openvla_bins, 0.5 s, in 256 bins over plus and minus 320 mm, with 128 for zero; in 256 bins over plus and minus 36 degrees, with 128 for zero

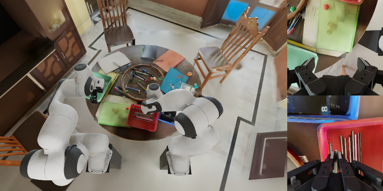R 62 112 1266, -1 52 85, -30 81 -50, 6. L -333 12 1083, 2 51 86, -1 86 -51, 85. Camera 1257, 1 -50 -87

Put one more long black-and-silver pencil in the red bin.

126 152 126 128 122 117 0 128 128 128 128 128 128 255
